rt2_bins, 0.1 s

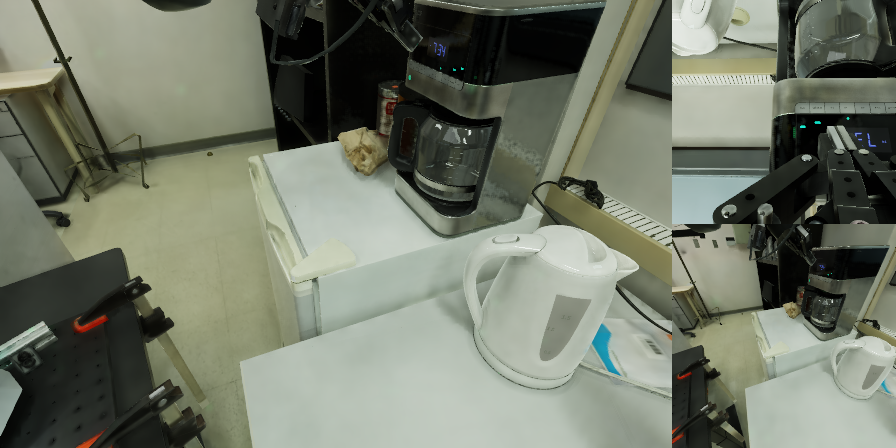R 633 13 330, 72 -17 -67, 22 97 0, 0. Camera 289 -362 417, 40 68 -61, 85 -53 -2

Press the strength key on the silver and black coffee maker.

0 128 128 128 128 128 128 254
